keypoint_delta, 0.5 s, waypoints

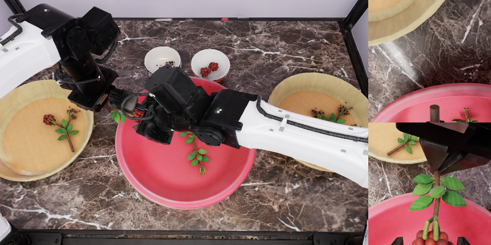R -101 539 273, -67 67 32, 27 -19 95, 48. L -189 564 315, 9 99 -6, 45 2 89, 6. Camera 706, -1 90 44, 100 1 0

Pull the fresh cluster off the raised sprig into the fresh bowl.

R499496500499498508497498499 L501500500495501495501501507
